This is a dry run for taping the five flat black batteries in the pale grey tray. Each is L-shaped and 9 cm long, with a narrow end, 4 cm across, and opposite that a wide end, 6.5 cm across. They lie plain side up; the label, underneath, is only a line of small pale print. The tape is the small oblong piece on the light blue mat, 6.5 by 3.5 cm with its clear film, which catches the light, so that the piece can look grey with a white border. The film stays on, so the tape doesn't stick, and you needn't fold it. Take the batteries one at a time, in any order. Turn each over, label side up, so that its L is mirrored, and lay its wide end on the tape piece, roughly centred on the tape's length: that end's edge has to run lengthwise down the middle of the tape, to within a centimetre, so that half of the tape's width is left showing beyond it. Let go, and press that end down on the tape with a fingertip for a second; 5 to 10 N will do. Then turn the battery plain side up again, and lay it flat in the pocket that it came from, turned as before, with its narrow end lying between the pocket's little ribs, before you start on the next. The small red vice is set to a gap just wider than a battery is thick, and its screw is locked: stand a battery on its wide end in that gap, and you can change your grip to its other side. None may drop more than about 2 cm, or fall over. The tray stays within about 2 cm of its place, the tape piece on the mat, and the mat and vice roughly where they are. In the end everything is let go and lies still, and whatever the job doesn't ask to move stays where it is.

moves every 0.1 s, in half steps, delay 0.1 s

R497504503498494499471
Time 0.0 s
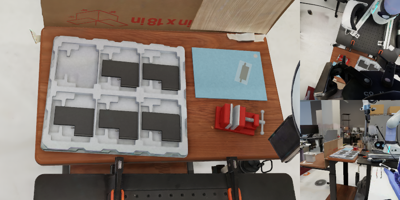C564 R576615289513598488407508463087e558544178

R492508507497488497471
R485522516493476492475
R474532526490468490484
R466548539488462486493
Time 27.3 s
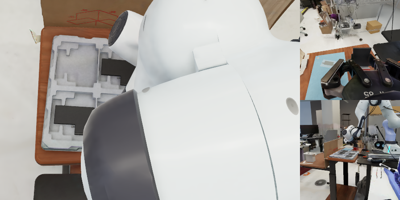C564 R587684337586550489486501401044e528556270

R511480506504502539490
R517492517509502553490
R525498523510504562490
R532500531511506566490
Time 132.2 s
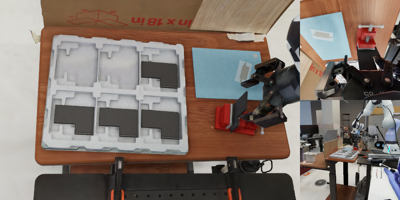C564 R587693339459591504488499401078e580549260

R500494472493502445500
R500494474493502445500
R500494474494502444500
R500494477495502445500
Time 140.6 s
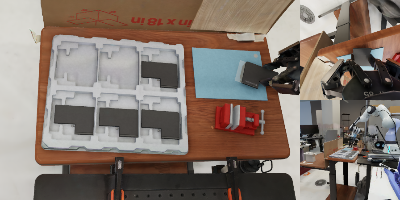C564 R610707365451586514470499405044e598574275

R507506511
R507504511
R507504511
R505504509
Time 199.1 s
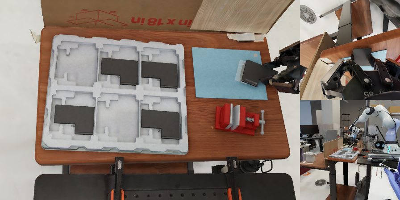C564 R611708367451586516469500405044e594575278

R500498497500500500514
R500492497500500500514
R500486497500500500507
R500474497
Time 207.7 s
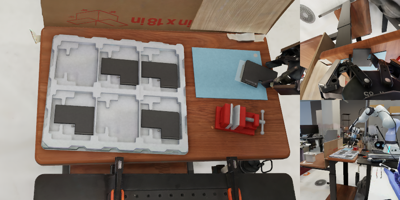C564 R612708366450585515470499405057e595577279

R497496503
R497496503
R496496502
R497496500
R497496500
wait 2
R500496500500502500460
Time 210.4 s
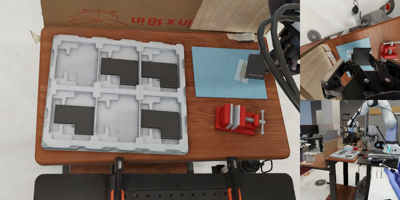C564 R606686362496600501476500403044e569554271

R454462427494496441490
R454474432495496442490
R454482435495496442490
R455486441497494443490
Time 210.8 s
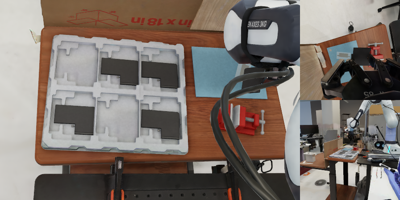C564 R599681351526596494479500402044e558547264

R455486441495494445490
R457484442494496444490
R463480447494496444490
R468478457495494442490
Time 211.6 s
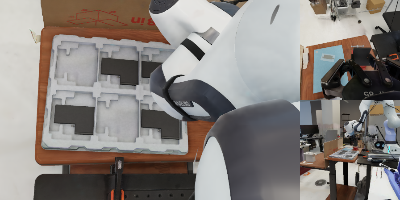C564 R586679335570570487484498401044e542546262

R502490507495492442490
R504492521498492455490
R506492528500494464490
R508496532503494477490
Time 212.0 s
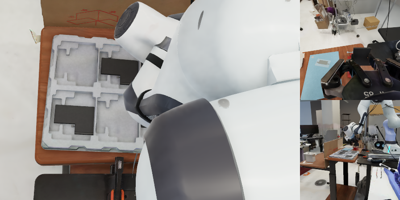C564 R585680332582555486485496401044e535550265

R511496532505496484490
R510500529506496489490
R509502527508496491490
R507506526506496492490
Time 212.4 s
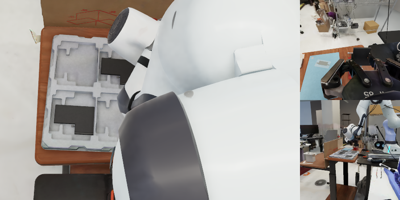C564 R585681332585551485485496401044e532553268

R506508525506496492490
R506510525506494492490
R504510527506494492490
R504508527507494495490
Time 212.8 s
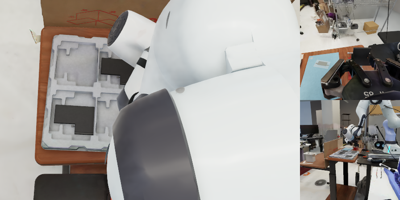C564 R586683332585550485485496401044e532554269

R502504527507494495490
R500502528508494496490
R500500528508494496490
R500500528508494496490
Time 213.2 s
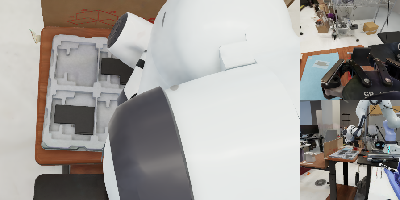C564 R586683332586549485485496401044e531555269

R500500528508494496490
R500502523505494497490
R499502514
R499502507
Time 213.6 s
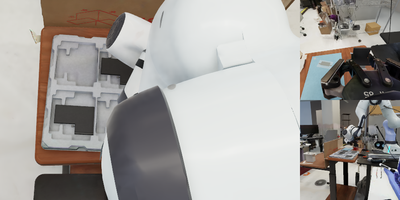C564 R586683335587548488487499401044e531555270

hold
hold
hold
hold
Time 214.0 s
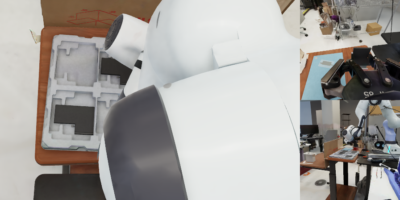C564 R586683336587548489488500401044e530556270

R501502498
R501504498500502503490
R501510498
R500516497
R500522497
R500526497
R500526497
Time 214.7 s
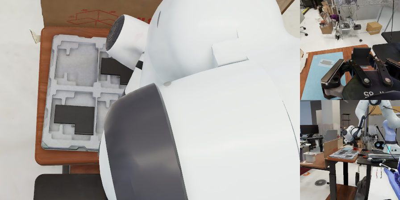C564 R586685336587549489488500401044e530556271

R498520499
R500520497
R503522497
R503518497
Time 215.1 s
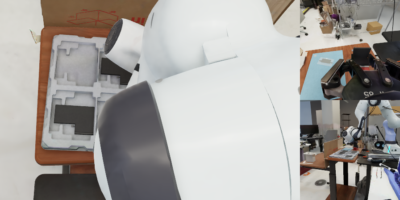C564 R586688336587549490488500401044e529558272

R501516498
R500514497
R500510497
R501506496
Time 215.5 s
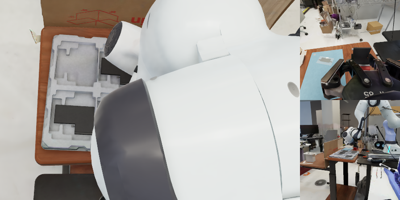C564 R586689336587548490488500401044e529559273

R501504496
R501504496
R501504496
R501504496
R501502496
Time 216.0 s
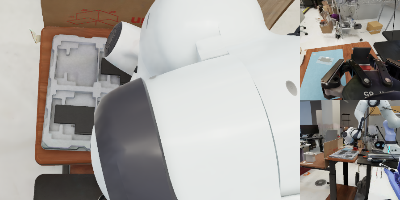C564 R586690336587549490488500401044e529559274

R501502496
R501502496
hold
hold
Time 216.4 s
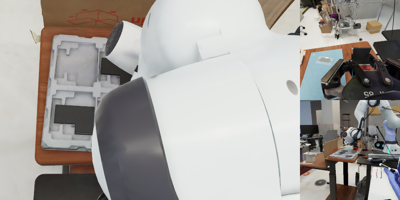C564 R586690336586549489487500401044e529560274

hold
R500500497500500500535
R500500497500500500535
R500500497499500502535
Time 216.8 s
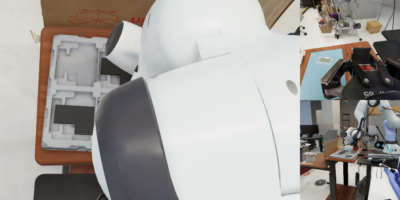C564 R586690336586549489487500401047e529560274

R498498499500500503527
R497498500502498517518
R497498500503498531510
R498494499503498544500
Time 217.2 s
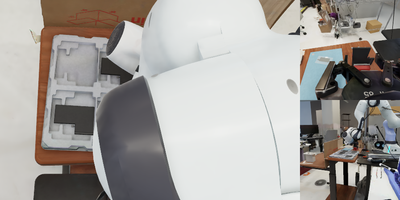C564 R586691336585551489487500401078e530559274

R501486493504498552500
R500480490505498558500
R498478486505498561500
R495482483505496561500
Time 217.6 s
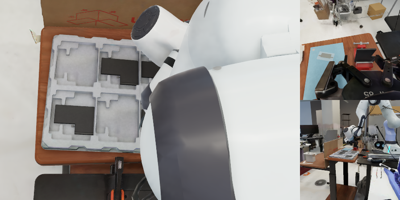C564 R587693338571569490486500401078e538554271

R492486481505494561500
R489490481506494559500
R485492483506494559500
R484492485508494557500
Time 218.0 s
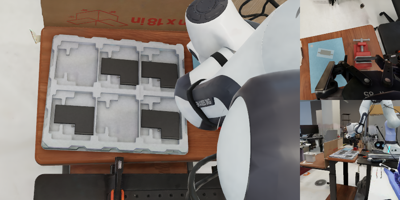C564 R588692337548587492485499401078e549547265

R483492486508492557500
R484492487509492556500
R485490490509490556500
R486490492510490554500
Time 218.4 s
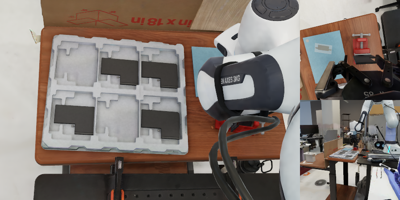C564 R588693336521598494484498401078e557545261

R488490493510490554500
R489490494512490553500
R489490494510490554500
R488490496507490555500
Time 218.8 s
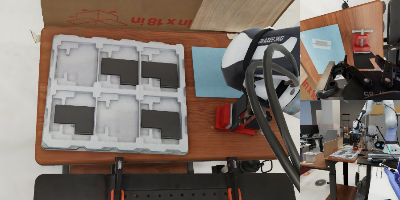C564 R588693336493600500485498401078e565544259

R489490501507490555500
R488494506507490555500
R487500510509492556500
R487506510509492556500
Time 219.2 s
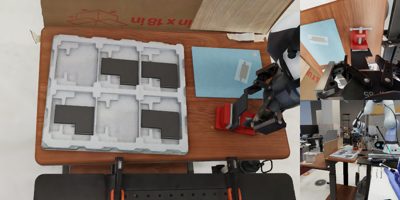C564 R588691334466594503485498401078e572546258

R488508511509492556500
R490510512509492559500
R489508514509492559500
R490508515508492550500
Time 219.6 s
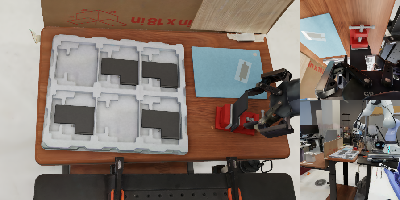C564 R588692334442581506486498401078e581550261

R490506515509492540500
R487504516507492526500e548538513
R484500513506494518500e531524507
R484496510505494509500
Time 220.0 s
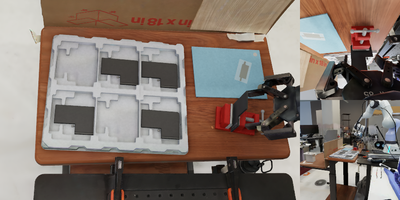C564 R588693335429570508487498401078e589557265

R486492504503492505500
R488490503503492505500
R486492502503492505500
R491494498502494504500
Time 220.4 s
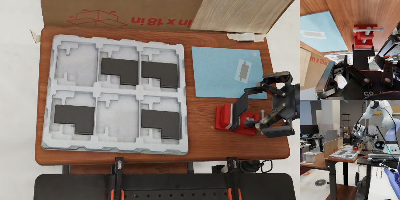C564 R587693336427568508488499401078e591558265

R495500496
R500502497
R501502496
R503502497
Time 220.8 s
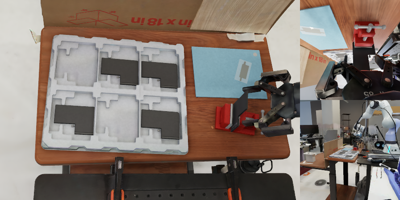C564 R586692336426566508489499401078e591558265

hold
hold
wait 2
R501500498498500499460
R503502500498500499460
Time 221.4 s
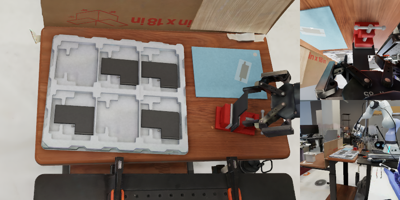C564 R586693336426566507490499401075e591558265

R503500500498500499460
R502500501498500499460
R502500501498500499460
R502500501500502500460
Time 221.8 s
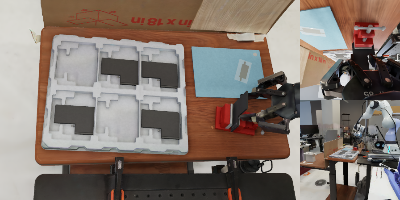C564 R586693336426567507490500400045e591558265

R500502500500502500460
R500502500500502500460
R500496500500502500460
R500492500
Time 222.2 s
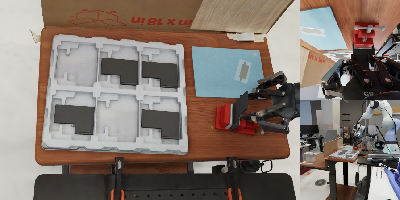C564 R587692336426567507490500400044e591558265

R500478500
R500464500
R500446500
R500432500
R497432497499502494490
R494440495498500490490
R478456490496500473490e447444457
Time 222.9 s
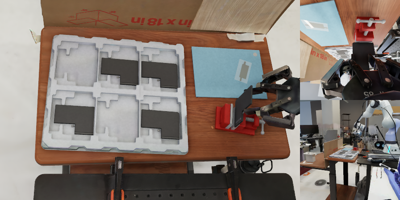C564 R587687337426567508490500400044e589556263

R460472483494498462490
R435484482496500448490
R421488477496500441490
R406488473496500441490
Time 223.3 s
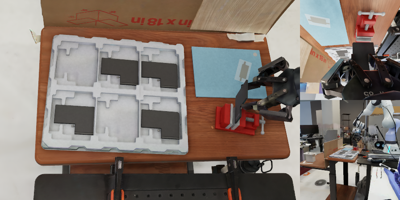C564 R583684338437577505492500400044e583550259

R403486468496500441490
R423484469499500450490
R428486468500502452490
R431486471502502453490
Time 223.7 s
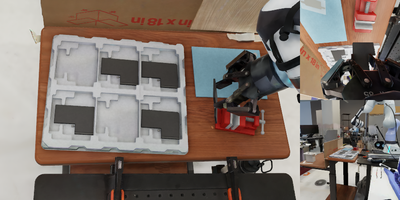C564 R568684337458591501495499400044e569543255

R443488472503504458490
R432488476503502458490
R428488478502502456490
R437488483504502460490
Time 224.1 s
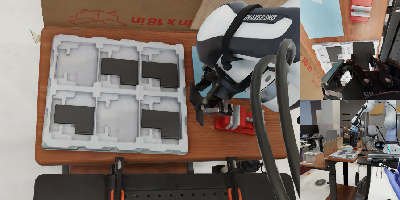C564 R557684335477597499496498400044e562540251

R428492484507502459490
R424496486505502458490
R434498486506504464490
R426504490506504464490
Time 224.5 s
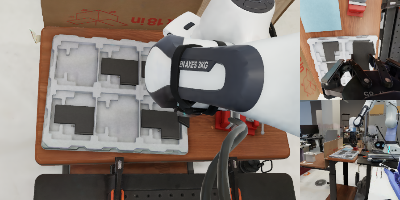C564 R547684333499600497497497400044e556539250

R422512489506502464490
R431516491502502466490
R425526494500502464490
R423532500500502462490
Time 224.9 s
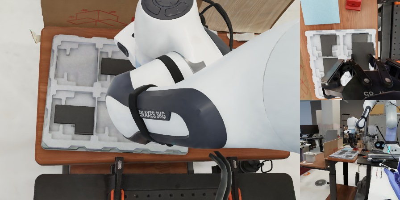C564 R535686331517598499498499400044e551540252

R431534506500502464490
R428544506501502460490
R435548507500502459490
R451542510500502464490
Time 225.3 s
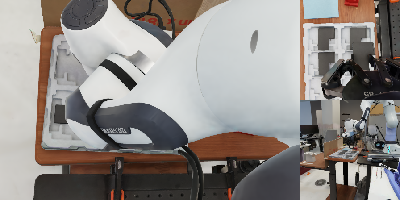C564 R525690329536593499499499400044e545544259

R458544510500500462490
R470540512500500459490
R480532512500500464490
R483532512500500464490
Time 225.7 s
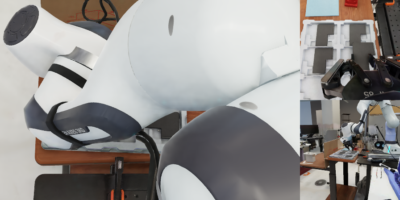C564 R519696329553585498500498400044e537552268

R491528511500500464490
R497520510503500471490
R495520509502500481490
R497518507503500490490
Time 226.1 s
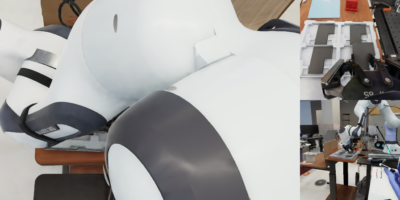C564 R518700330565576497500497400044e530559274

R501512506503500493490
R503512505502500494490
R502512501
R499510502
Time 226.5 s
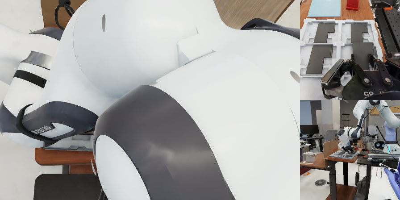C564 R518703330567574497500496400044e528562276

R497508500
R497506500
hold
hold
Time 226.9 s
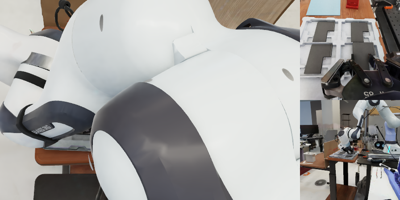C564 R518705330567574497499496400044e528564277

hold
hold
hold
hold
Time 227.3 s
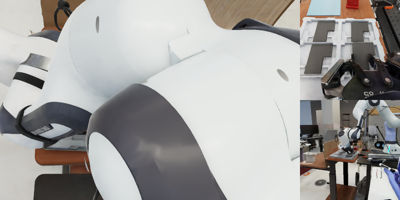C564 R518705331568573497500497400044e527564277

hold
hold
R504498501
hold
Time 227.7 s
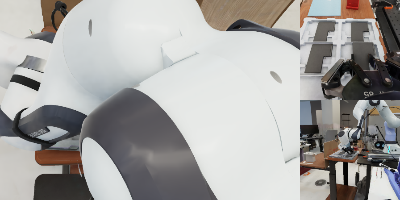C564 R517705330569573498500498400044e526564276

hold
R498500499
R497502500
R497506500
R494510501502500501490
R496514499
R496518499
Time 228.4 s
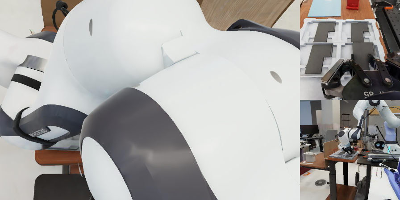C564 R518705331569573498500498400043e526564277

R496518499
R496518499
R494514501
R494512501
